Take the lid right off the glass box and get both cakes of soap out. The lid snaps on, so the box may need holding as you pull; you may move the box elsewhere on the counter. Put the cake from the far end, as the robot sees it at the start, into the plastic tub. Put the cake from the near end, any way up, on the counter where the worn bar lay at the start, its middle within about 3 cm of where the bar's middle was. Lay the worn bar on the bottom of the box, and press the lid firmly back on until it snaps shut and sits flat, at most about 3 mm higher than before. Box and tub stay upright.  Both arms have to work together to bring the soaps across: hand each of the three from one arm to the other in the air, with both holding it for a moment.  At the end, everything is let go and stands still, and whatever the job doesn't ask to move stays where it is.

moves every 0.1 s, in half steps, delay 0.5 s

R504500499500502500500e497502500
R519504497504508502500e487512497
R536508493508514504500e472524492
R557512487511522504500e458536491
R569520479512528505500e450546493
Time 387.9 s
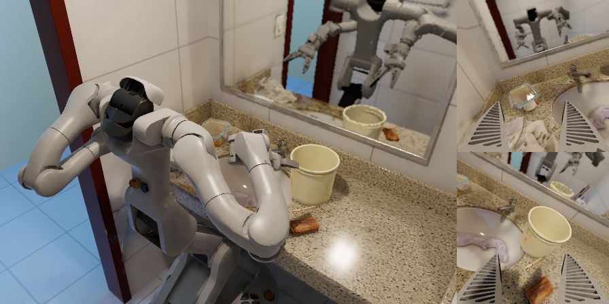C535 R542716529545566560589466471119e515681406 L447721611561535571566526430119e344686481

R582526471515534506500e436554496
R585534461518538506500e423560499
R579548455516542507500e411564506
R571562448515542508500e409564516
R566566445516542507500e400562523
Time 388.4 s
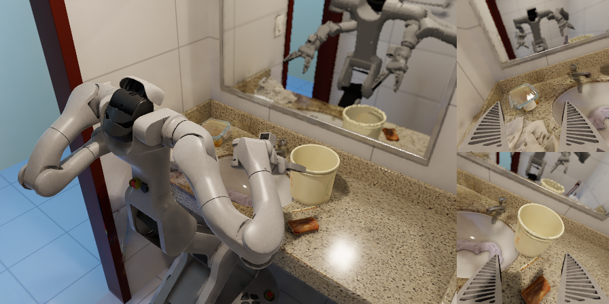C535 R550718527551564558586469459119e509686405 L447721611561535571566526430119e344686481

R545576447516542510500e392558533
R526582453513540510500e393554547
R514580460512538508500e394548554
R497578474512534508500e398538562
R483572488512530508500e403530565
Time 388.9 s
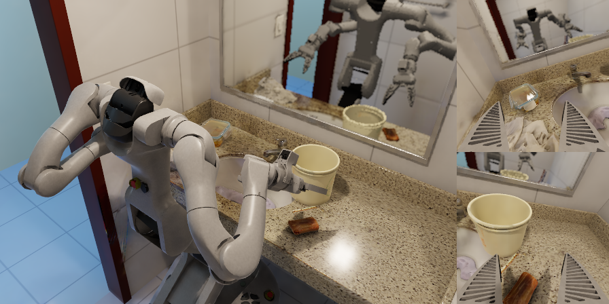C535 R569730517566559546568479430119e489700406 L447721611561535571566526430119e344686481

R474562500509526508500e411522569
R471550512509522508500e424516568
R471536519509520505500e433508563
R473526520508516504500e442502556
R475518520505512503500e454500548
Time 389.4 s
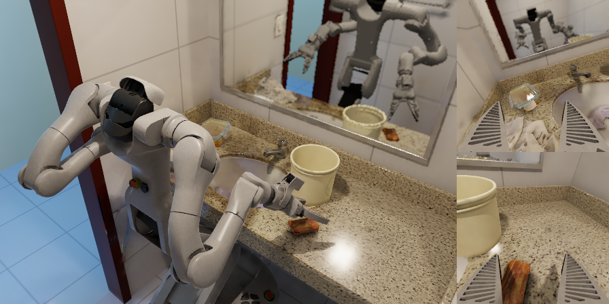C535 R573751507574560530544491411119e463711418 L447721611561535571566526430119e344686481

R481510521504508502500e468498537
R490504513504506502500e481498521
R498500504e492500509
hold
hold
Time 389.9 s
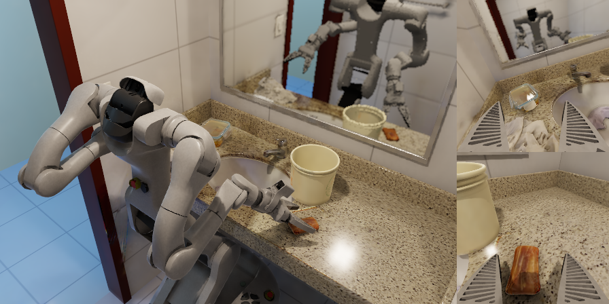C535 R565761511575562522529498404119e446714432 L447721611561535571566526430119e344686481

hold
hold
R503512503500500500491
R507524505500500500491
R509528505500498500483e487498519
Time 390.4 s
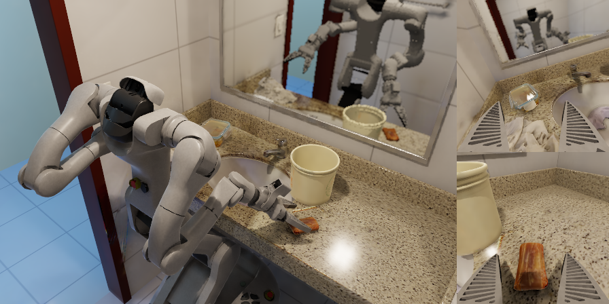C535 R563762513575562520526500403119e442714437 L447721611561535571566526430119e344686481

R509520505500498497485e481498524
R507522499500502500492
R507522499
R508520504
R511518501
R512512498
R509504498499500498491e495500509
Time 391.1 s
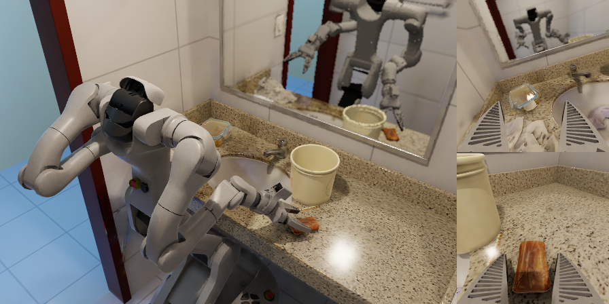C535 R565767514576562521526500403094e441714439 L447721611561535571566526430119e344686481

R506498498499500498491e494498508
R503500497500500500483
R505498496500500500483
R503498497499500498483
R500500500500500500483
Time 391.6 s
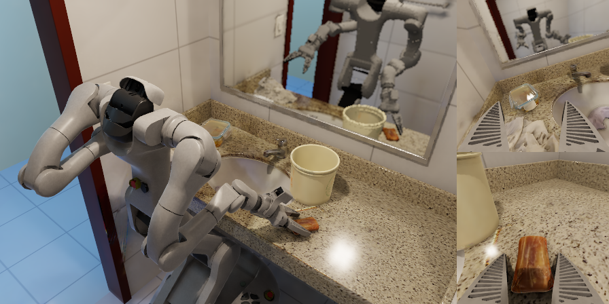C535 R566771514575563520526501403091e441715440 L447721611561535571566526430119e344686481

R500500500500500500491
R500500500500500500491
R500488500500500500491
R500476500
R502472499
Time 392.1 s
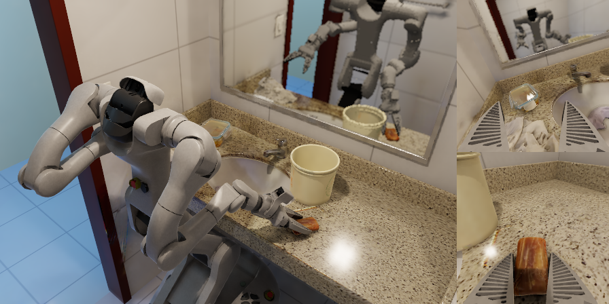C535 R567771514575562520526500403067e440715441 L447721611561535571566526430119e344686481

R502474499
R502472499
R502474499
R502484499
R500494497
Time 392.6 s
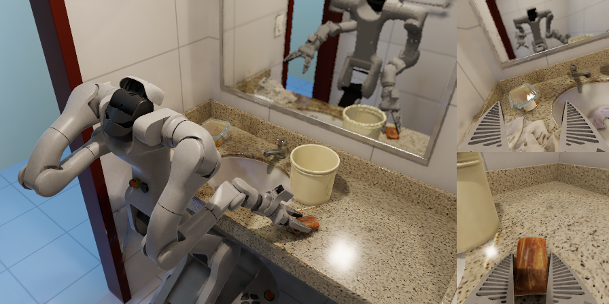C535 R566769514575562520526500403067e440715442 L447721611561535571566526430119e344686481

hold
hold
hold
hold
hold
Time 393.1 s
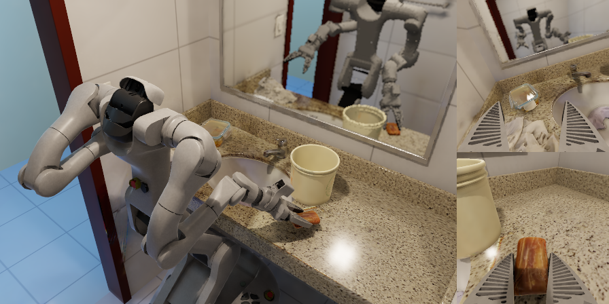C535 R567763514576562520526500403067e440715443 L447721611561535571566526430119e344686481

hold
R493502501500492500490
R487502503500484500490
R478502508500474500490
R471500509500468500490
R480500504499478498490
R478502505499478498490
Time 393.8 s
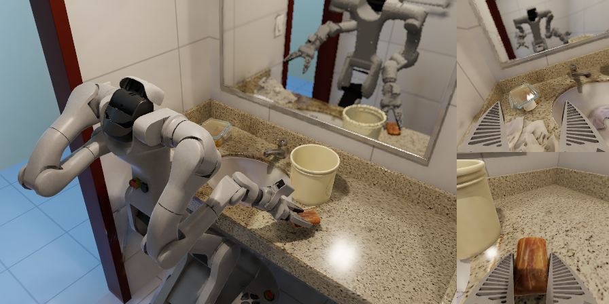C535 R566763514575562521526500404067e441715442 L447721611561535571566526430119e344686481

R473500512500470500490
R477502506500474500490
R474502506500474500490
R471502509500470500490
R474504506500474500490
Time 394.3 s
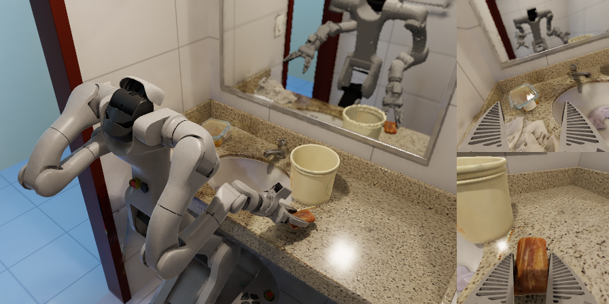C535 R562763515570562535545500411067e443711429 L447721611561535571566526430119e344686481

R472504507500474500490
R470504507500470500490
R474504506498474501490
R472506507498474501490
R469504510500468500490
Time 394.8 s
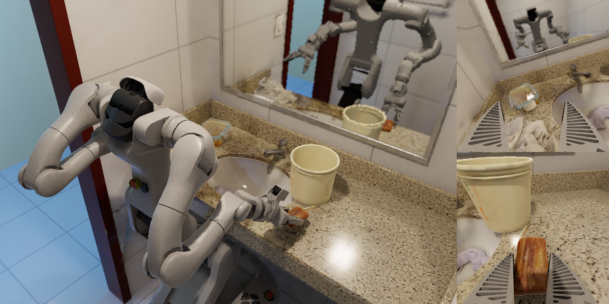C535 R556763517560562551565500424067e448704414 L447721611561535571566526430119e344686481

R475504505500474500490
R477504504499474498490
R472502507499470498490
R477504504499474498490
R475504505499474498490
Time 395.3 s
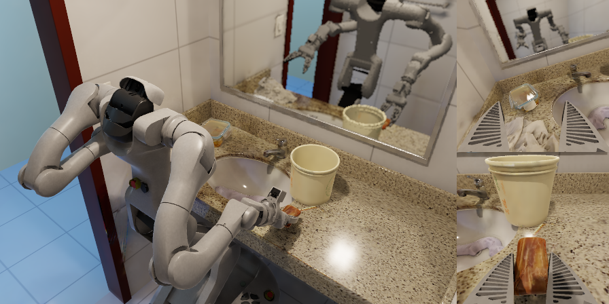C535 R550763519546562564581501441067e455698404 L447721611561535571566526430119e344686481

R473502505499468498490
R478502505499474498490
R478508505499476498490
R474510506500470500490
R484508503500478500490
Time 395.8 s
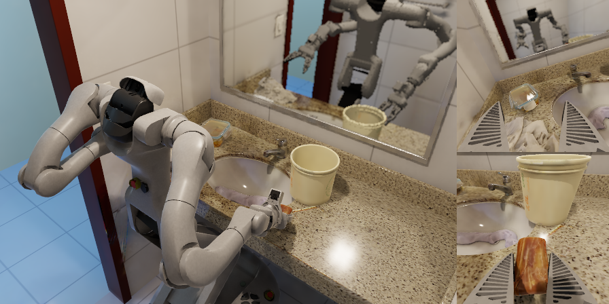C535 R544764521530562572592501461067e463692398 L447721611561535571566526430119e344686481

R491514502499486498490
R493520504500488497490
R493528504502492499490
R497528503
R498520504
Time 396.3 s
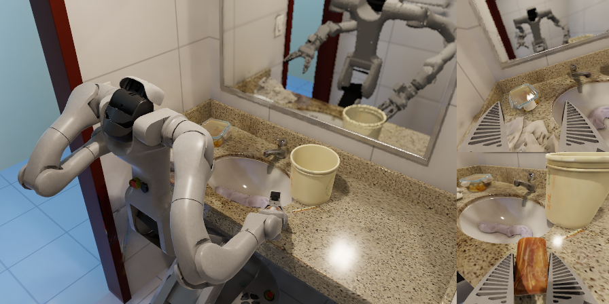C535 R538765522512562577599501483067e472689395 L447721611561535571566526430119e344686481

R498508504499498498517
R498502504499498498517
R498502501499498498513
hold
hold
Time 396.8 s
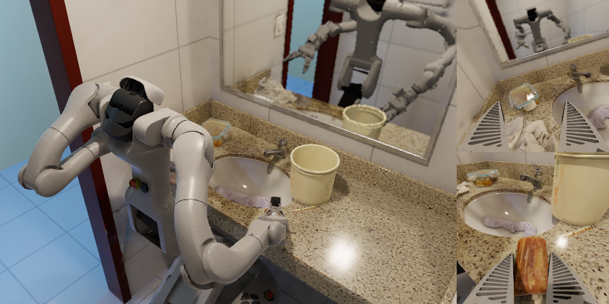C535 R537771522508562578599501489067e475690396 L447721611561535571566526430119e344686481

hold
hold
R500490500
R498478501
R499470498
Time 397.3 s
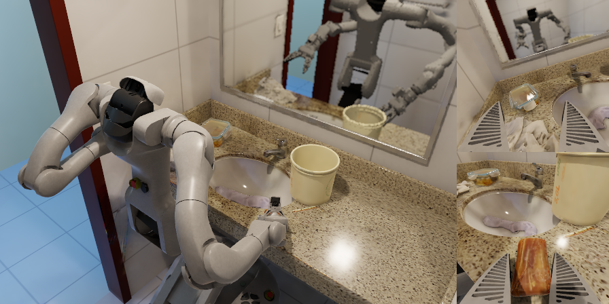C535 R537771522508562578599500489081e475690396 L447721611561535571566526430119e344686481

R495470497
R495482497
R494482499
R496474498
R496470498
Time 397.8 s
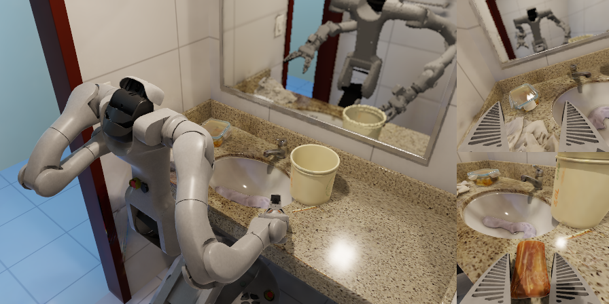C535 R537768523508562578599499490081e475690396 L447721611561535571566526430119e344686481

R495472497
R496482498
R494494499
R496498498
R496498498
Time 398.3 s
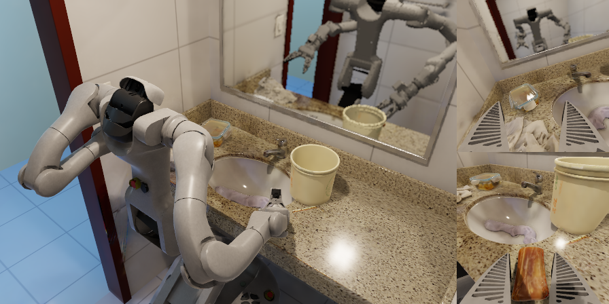C535 R537762523508562578600499490081e475688394 L447721611561535571566526430119e344686481

hold
hold
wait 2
R501500507503500500500e500506503
R502498530507500499500e505520512
R503496563510500497500e510538525
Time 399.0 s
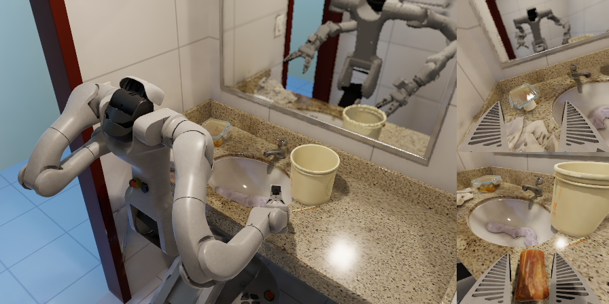C535 R537759523508563578600499490081e475687394 L447721611561535571566526430119e344686481

R510490593515502493500e519556539
R509484617519502489500e525566549
R507474637521500488500e534570560
R503458651524496485500e543572571
R499448655523496484500e547568575
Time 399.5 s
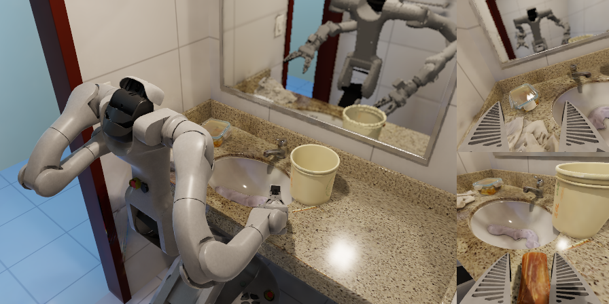C535 R535759526507560579600501490081e475690396 L447721611561535571566526430119e344686481

R492440653523496481500e550560578
R487436646520494481500e552552579
R484434631520494481500e554542575
R485436614517494480500e551530567
R486444592514494483500e543522558
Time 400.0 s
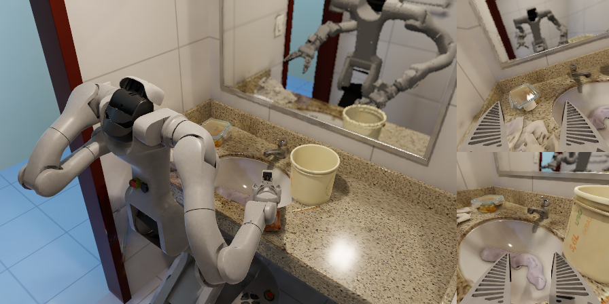C535 R532756557510546588600496491081e482705409 L447721611561535571566526430119e344686481

R492452569511496485500e534514544
R498468541507498489500e522508526
R504484517503500495500e512502511
R504496505
hold
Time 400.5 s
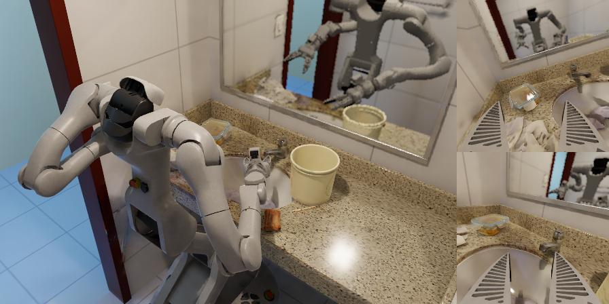C535 R525744589509531595599485495081e492715425 L447721611561535571566526430119e344686481

hold
hold
R507502505500500497500e504500505
R518508516501502492500e504506515
R534518532502506483500e504512530
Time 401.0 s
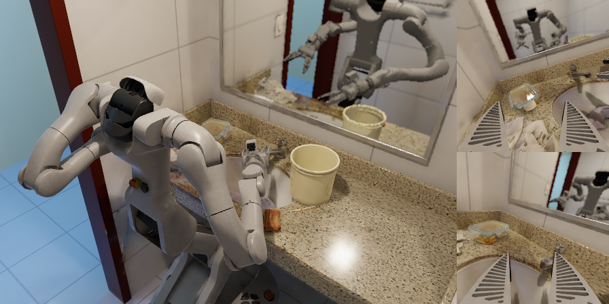C535 R524739596510527596598480496081e497717431 L447721611561535571566526430119e344686481

R545522548504508476500e507518546
R549522566504506468500e513520562
R544518581505502462500e517520577
R527510595507498455500e519518588
R505500606508494447500e522514596
R478492614508486441500e526506603
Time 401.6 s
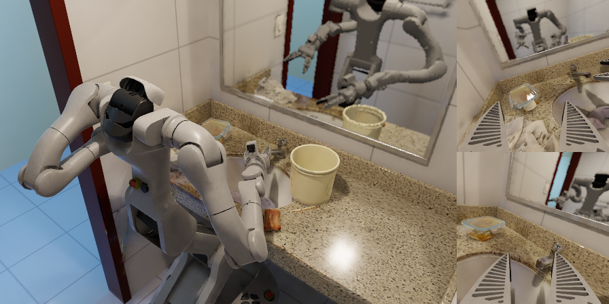C535 R528743599514526595596473494081e497719435 L447721611561535571566526430119e344686481

R455482618510480437500e529498606
R431480614510474434500e530490608
R414482606509468433500e532482604
R408486592509464433500e531476599
R411494574507462434500e529472591
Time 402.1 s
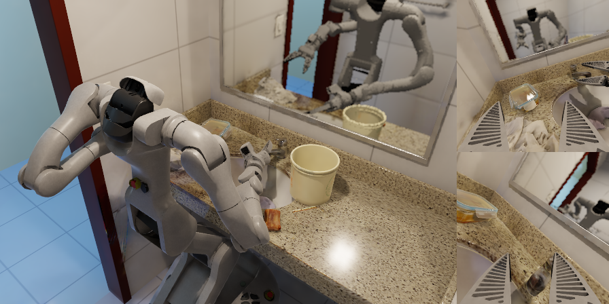C535 R531750620520516597578438494081e501722454 L447721611561535571566526430119e344686481

R417506556506462438500e525468580
R432514541505466446500e524468569
R449518527501472455500e519472557
R470512517502480465500e515478540
R485506510502488480500e508486525
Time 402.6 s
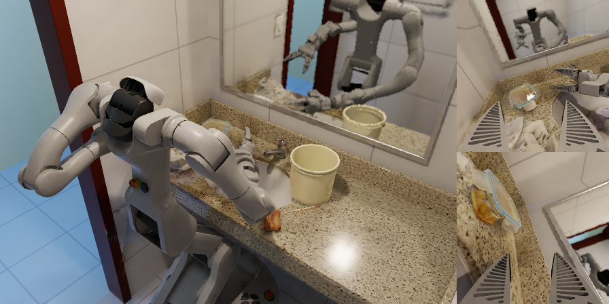C535 R510751644498505600531405505081e508720477 L447721611561535571566526430119e344686481

R494500505501494492500e503494513
R494498502
R496500501
hold
hold
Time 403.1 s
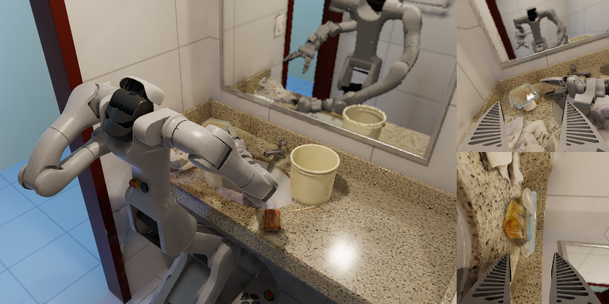C535 R496756651476508597490401506081e512714490 L447721611561535571566526430119e344686481

R498496501
hold
hold
hold
hold
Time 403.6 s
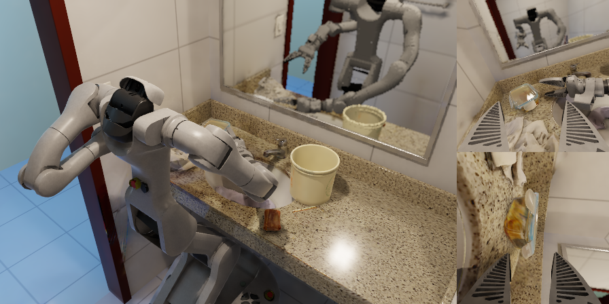C535 R495757651474509596488401506081e512713492 L447721611561535571566526430119e344686481

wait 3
R497504513500500500491
R495506522500500500491
R490502529500500500495
R488502520
R488502520
R488506523
R487506529
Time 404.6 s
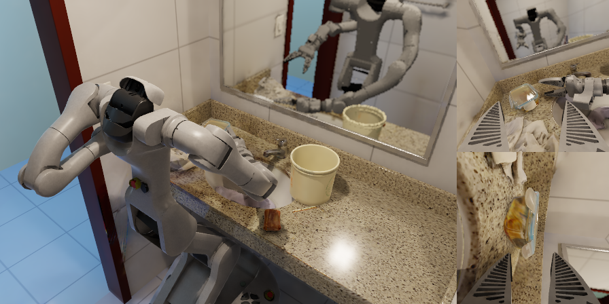C535 R496757653474509596487401506074e512713494 L447721611561535571566526430119e344686481

R488502520
R491498510
R494500502
R494502499501500502460
R494500499501500502460
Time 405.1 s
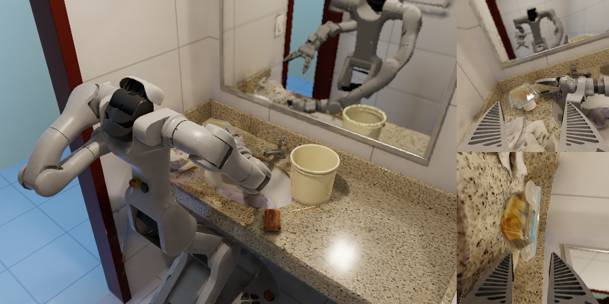C535 R495758659475509596487401506071e507711501 L447721611561535571566526430119e344686481

R496502498500500500460
R497500500500500500473
R502502499500500500482
R502506499
R502506499
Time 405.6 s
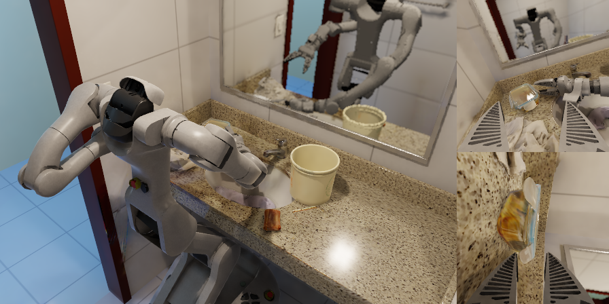C535 R494758661475509596487401506041e504710505 L447721611561535571566526430119e344686481

R502506499
R503506487498508501499
R501506476498516501499
R503506466500520500499
R506506464499522498500
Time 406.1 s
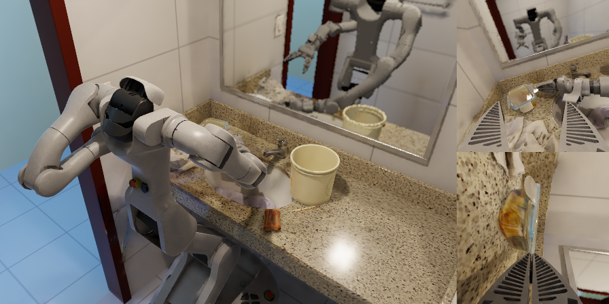C535 R493757661474508596487401505002e504710504 L447721611561535571566526430119e344686481

R507508465499522498500
R505508472500518500500
R504508471498518501500
R504506468497520500500
R505506465499522498500
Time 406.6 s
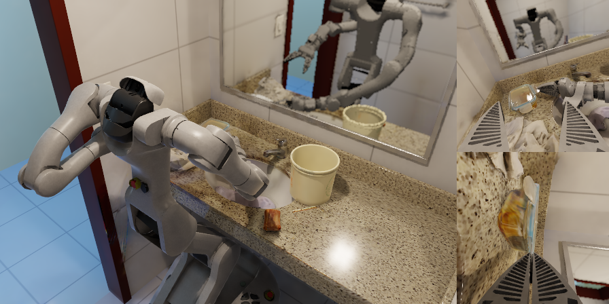C535 R493757657484508598488401506001e505715495 L447721611561535571566526430119e344686481

R504506468500520500500
R500506472498520501500
R497508471498518501500
R497506471498516501500
R497506474500516500500
